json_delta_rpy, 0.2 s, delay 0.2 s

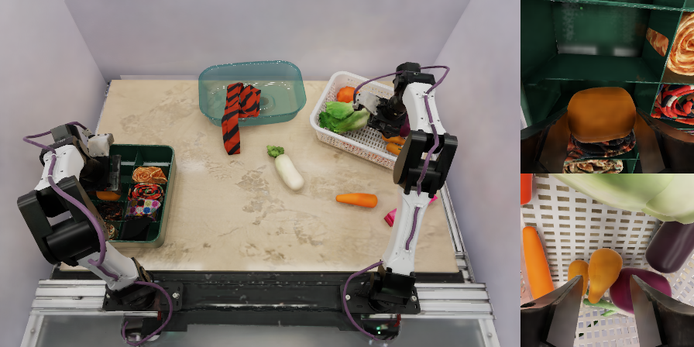R 507 -395 77, 22 11 -97, 94 -31 18, 51. L 278 437 78, 27 -2 -96, 6 -100 4, 61. Camera -154 6 977, 48 0 -88, 1 -100 0

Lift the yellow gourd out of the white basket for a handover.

{"right": {"position": {"x": -1.3, "y": -3.2, "z": -2.1}, "rotation": {"roll": 0.2, "pitch": 0.2, "yaw": 0.1}, "grip": 0.60}, "left": {"position": {"x": 0.1, "y": 0.7, "z": -5.7}, "grip": 0.59}}
